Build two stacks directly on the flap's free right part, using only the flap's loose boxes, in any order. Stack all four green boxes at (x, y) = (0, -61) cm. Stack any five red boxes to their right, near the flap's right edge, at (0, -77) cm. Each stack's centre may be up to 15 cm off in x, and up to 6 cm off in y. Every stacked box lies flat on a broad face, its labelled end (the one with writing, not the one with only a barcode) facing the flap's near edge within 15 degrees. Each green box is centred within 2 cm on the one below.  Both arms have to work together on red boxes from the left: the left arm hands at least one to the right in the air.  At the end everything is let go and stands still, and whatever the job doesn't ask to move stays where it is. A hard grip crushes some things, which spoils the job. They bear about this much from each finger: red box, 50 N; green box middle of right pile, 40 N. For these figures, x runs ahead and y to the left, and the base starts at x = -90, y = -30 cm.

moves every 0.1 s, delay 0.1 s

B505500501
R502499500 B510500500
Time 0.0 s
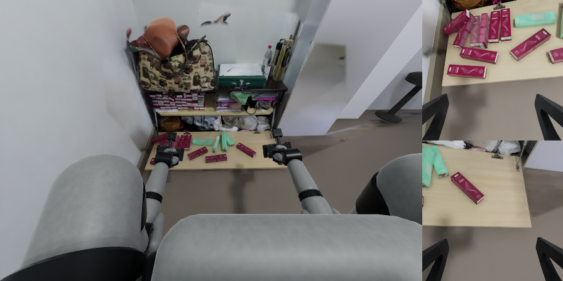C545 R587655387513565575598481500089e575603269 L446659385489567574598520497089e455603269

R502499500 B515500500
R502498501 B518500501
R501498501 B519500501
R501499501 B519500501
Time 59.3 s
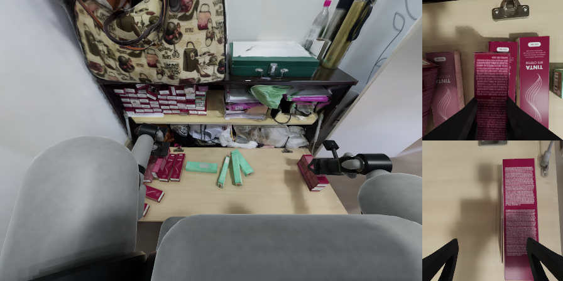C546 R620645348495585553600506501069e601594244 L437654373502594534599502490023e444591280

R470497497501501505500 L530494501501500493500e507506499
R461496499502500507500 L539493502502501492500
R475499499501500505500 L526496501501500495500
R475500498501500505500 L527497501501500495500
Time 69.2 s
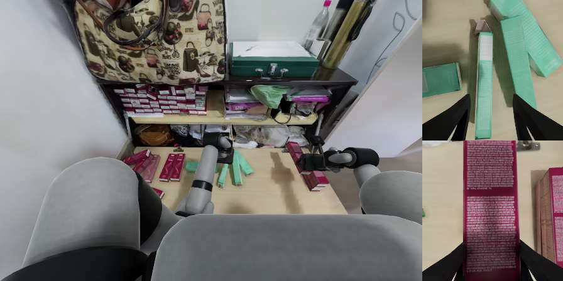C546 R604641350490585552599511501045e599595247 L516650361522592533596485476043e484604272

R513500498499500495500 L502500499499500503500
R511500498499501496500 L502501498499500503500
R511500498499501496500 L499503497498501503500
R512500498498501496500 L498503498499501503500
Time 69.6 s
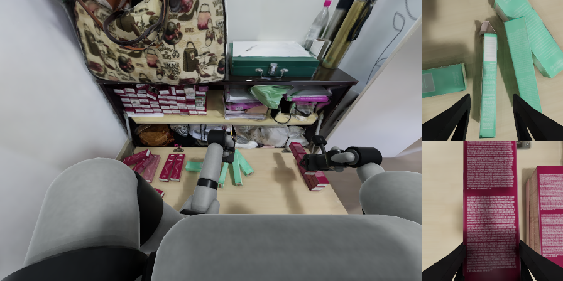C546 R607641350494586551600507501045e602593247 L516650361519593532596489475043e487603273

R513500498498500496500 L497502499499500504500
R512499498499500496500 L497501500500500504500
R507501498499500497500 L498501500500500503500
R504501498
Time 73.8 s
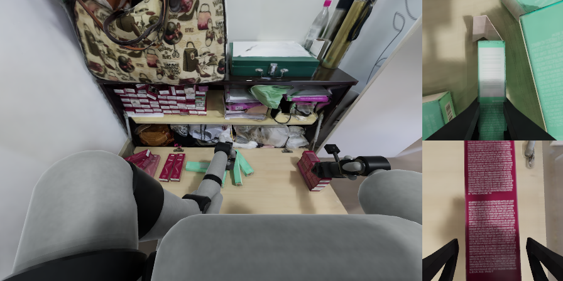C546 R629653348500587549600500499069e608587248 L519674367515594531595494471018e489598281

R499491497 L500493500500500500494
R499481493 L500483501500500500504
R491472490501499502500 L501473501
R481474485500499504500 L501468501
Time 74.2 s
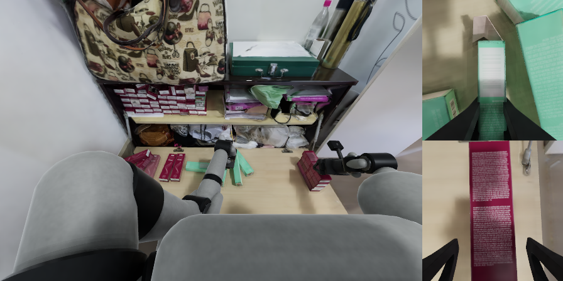C546 R628644348499586551600502499069e608587246 L519667368516594531595494471018e489598280

R470484489501499506500 L500467501
R465492496502500506500 L499468501
R461498498501500508500 L498468501
R474499498501500505500 L499479501
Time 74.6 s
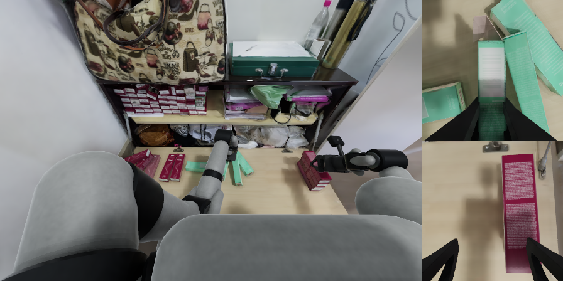C546 R617638346492584554600509500069e605590242 L520656368516594531595493471018e489598280

R475497500502500505500 L503476504501499498500
R468496501502500506500 L506470504501499496500
R462496501502500508500 L507463506502499494500
R474498501501500505500 L507472506502500495500
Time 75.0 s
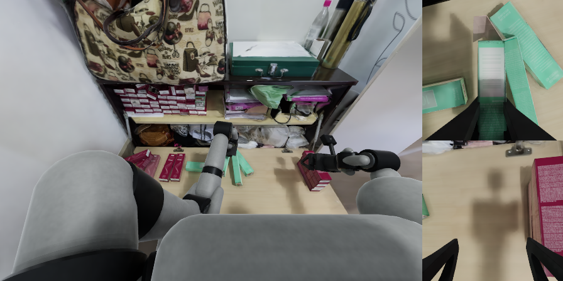C546 R606636347485581556598517500069e600595242 L520646369519593531596490472018e490598281

R474497501501499505500 L514477510501499493500
R468494502502499506500e489509500 L522479512500499490500
R460492504503499508500 L528474515501499487500
R474495503502500505500 L521479511502499491500
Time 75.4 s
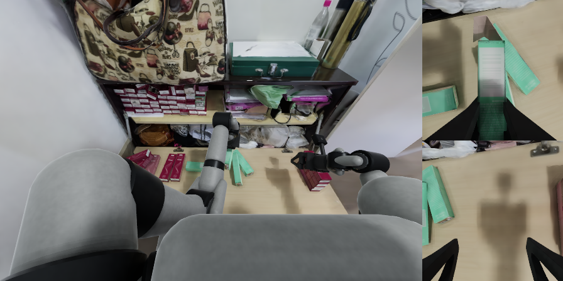C546 R594634348478578558597526501069e595599242 L525637373528590533595481474018e492595284

R475495503502500505500 L515488508502499491500
R468493504503500506500 L513494507501499489500
R460492504504499507500 L513495507501498487500
R474495502502499505500 L511496504501499491500
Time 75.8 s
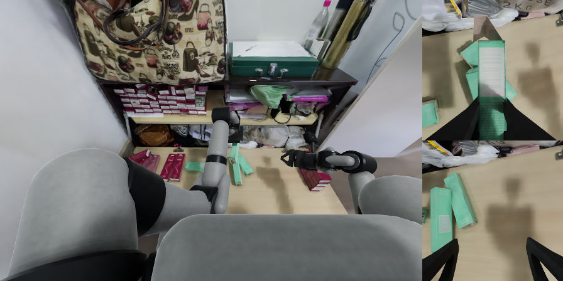C546 R582632350472574561594534503069e588603243 L530631377539585536592469475018e495593285

R475496501502500505500 L510497502501500491500
R470495502502500506500 L509496504501499489500
R460493503503499508500 L508496504502498487500
R475495501502500505500 L506497502501499491500e495504498
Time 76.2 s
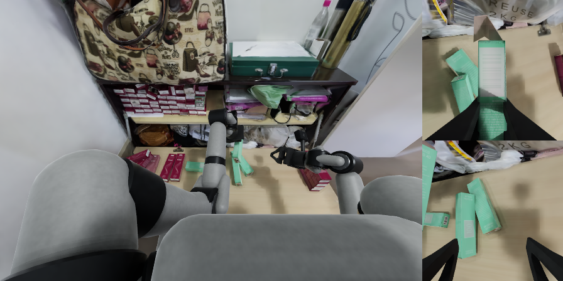C546 R568628352464568564590543505069e581607244 L534630378551577539586455476018e495594284

R477496501502500504500 L506497502501499492500e494504499
R476497501501500504500 L501499504502498494500
R474497500501500505500e477508501 L500502502501498494500
R482498500501501504500e479507500 L502501501500499494500
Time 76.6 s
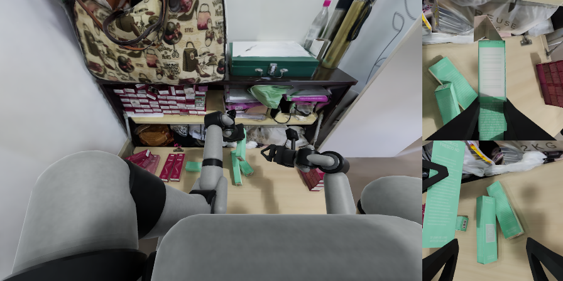C546 R558626353460563566587549506069e575609245 L537629380559570541581446476018e494595283

R484500499501500503500 L502500501500500494500
R486500498501499503500 L502499501501500495500
R492500498
R493500498501500503500e490503497 L502500500501499495500
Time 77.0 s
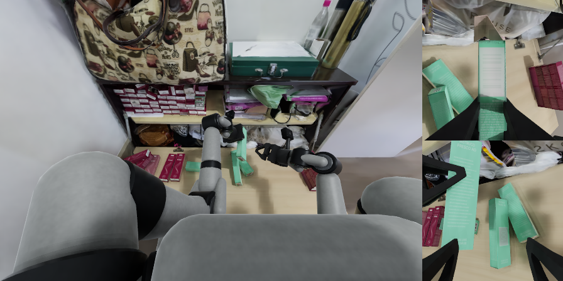C546 R554625353457561567585552507069e570610245 L537628380562566541578442476018e494596283

R492500498502500505500e489503496 L503499501501499491500
R491500498502499506500 L503500501501499490500e493505497
R493502498502500505500 L503500501501499491500e492505497
R494501499503500507500 L502502501500498489500
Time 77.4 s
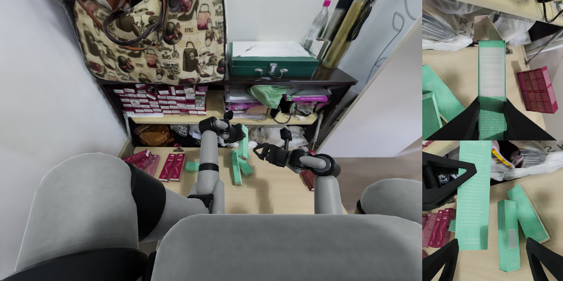C546 R551624354453556569582557509069e567611244 L539627381570557543570433476018e493597281

R493502498503499509500 L502501503501497486500
R496503497501499506500 L503502500501499490500
R499504497 L503503498
R499503497 L501502499
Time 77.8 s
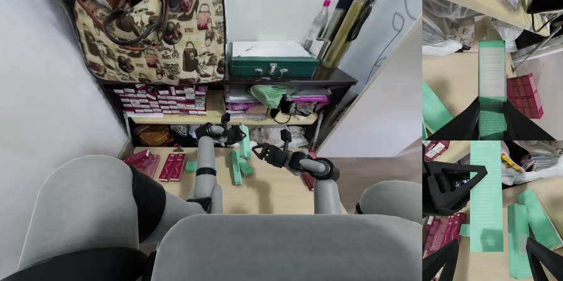C546 R549623354449549570577563512069e567611242 L540627381575547546561424477018e492599279

R499503497
R500504497
R500504497
R500503498
R500502499
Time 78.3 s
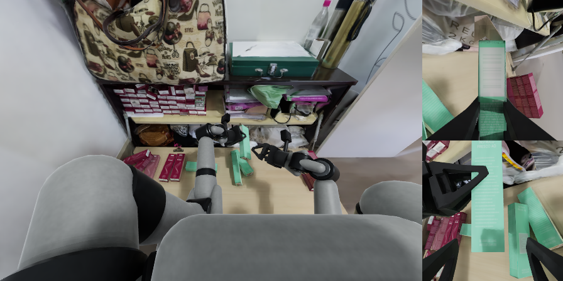C546 R549624354448549570576564512069e567611242 L540628381576546546561424477018e492599279

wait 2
R502506499499502498500 L503505504501498497500
R503511498499503496500 L505509509502497493500
R504516497498504494500 L507514510503496490500
R503516497498504494500 L507514510503496490500
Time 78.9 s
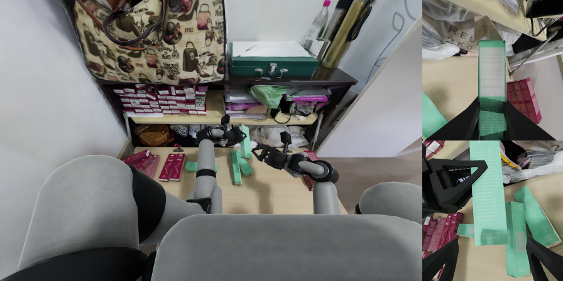C546 R549626353451551571578562509069e567611241 L541630384577540549556421476018e492599279

R504513498499503494500 L507510508503497491500
R503509498499502496500 L504508505501498494500
R503508499499502496500e493502498 L505504505501498495500
R503508499499502496500e491502498 L505502507502498495500
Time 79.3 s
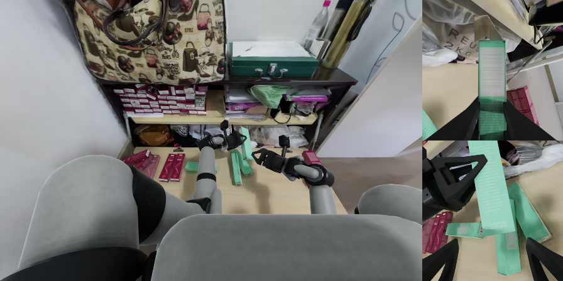C546 R551631352457555572582557505069e566611238 L543635386579531553549416476018e492599279

R500506499500502498500 L505502506502498495500
R499505499500501498500 L504502506502498495500
R500505500500502497500 L505502506502499495500
R501505500500502497500 L505502506501499495500
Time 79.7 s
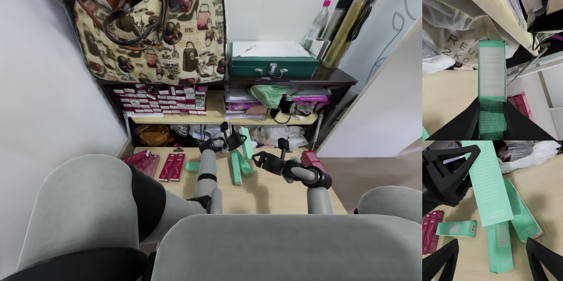C546 R552634352461557572584554503069e564612237 L544638388579523556544414474018e492598281

R501505499 L504500505501499497500
R502503500 L503498503
Re494501501 L503497501
Re494502502 L502498501
